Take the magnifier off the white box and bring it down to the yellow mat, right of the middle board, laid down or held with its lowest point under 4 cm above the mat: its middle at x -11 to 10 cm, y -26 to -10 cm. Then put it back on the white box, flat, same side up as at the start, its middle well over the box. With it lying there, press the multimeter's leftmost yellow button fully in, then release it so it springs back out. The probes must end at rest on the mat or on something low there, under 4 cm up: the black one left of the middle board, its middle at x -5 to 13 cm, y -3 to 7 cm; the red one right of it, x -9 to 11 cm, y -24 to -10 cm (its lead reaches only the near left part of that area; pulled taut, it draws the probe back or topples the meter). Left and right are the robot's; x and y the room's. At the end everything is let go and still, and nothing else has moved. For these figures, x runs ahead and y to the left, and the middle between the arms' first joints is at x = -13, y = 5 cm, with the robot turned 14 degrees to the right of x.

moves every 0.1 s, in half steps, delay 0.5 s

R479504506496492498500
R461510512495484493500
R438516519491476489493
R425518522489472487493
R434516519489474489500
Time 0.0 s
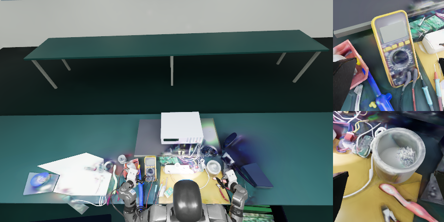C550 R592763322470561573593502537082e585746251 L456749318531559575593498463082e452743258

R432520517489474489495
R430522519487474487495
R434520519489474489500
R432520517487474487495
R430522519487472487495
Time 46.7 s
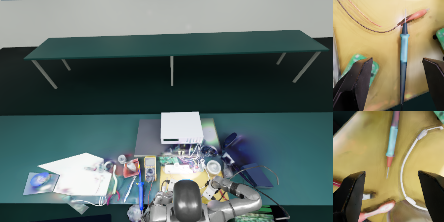C550 R567777301489599497425494566050e602704276 L515782299533582546592484464050e471757258

hold
hold
hold
hold
hold
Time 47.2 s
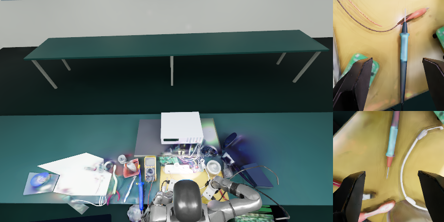C550 R567777301489599497425494566050e602704276 L515782299533583546592484463050e471757258

hold
hold
hold
hold
hold
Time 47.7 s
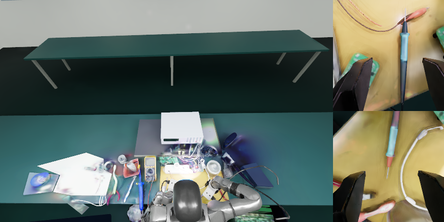C550 R567777301489599497425494566050e602704276 L515782299533583546592484463050e471757258

done
